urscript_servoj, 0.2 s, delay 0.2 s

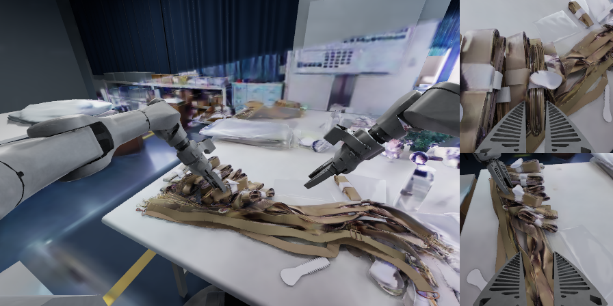R joints -40 -73 -33 -106 31 -57 64, 307 -270 211, 31 46 -83, 83 -56 -1, 57. L joints 7 26 75 -52 -45 62 -54, 380 62 121, 6 -51 -86, -70 -63 33, 35. Base. Camera -239 24 608, 89 0 -46, -1 -100 -1
servoj([-0.6973, -1.2677, -0.5780, -1.8480, 0.5390, -0.9945, 1.1112]) # right
rq_move(133) # right
servoj([0.1284, 0.4557, 1.3107, -0.9124, -0.7874, 1.0907, -0.9487]) # left
rq_move(180) # left
set_base([0.000, 0.000, 0.0000])

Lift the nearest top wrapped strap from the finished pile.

rq_move(132) # right
servoj([0.1268, 0.4454, 1.3153, -0.8989, -0.7846, 1.0907, -0.9575]) # left
rq_move(236) # left
set_base([0.000, 0.000, -0.0007])
